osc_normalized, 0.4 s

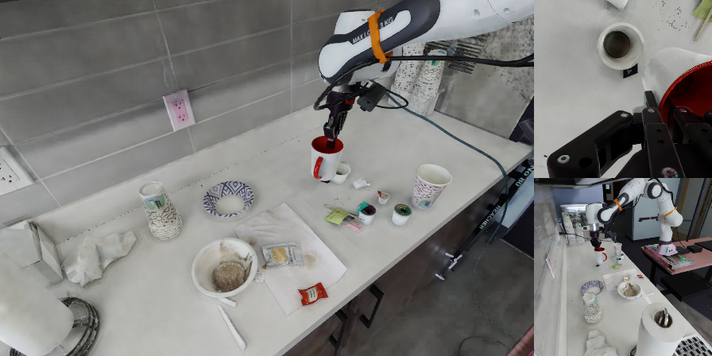R 686 5 155, 0 9 -100, -46 88 8, 9. Camera 163 513 648, 66 -36 -66, -52 -85 -6

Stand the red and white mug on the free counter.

[-0.187, -0.657, 0.009, -0.001, 0.007, -0.002, 0.99]
